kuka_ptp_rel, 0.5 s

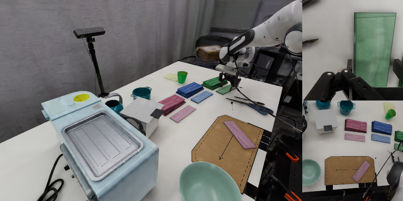R joints -20 54 -27 -80 28 128 50, 555 -467 16, 0 0 -100, 97 -25 0, 68. Camera 347 580 523, 55 -63 -55, -76 -65 0

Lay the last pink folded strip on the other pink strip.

PTP_REL {A1 7.33, A2 -15.36, A3 -3.27, A4 -15.61, A5 -4.38, A6 0.68, A7 -5.47}
GRIP(68.3)
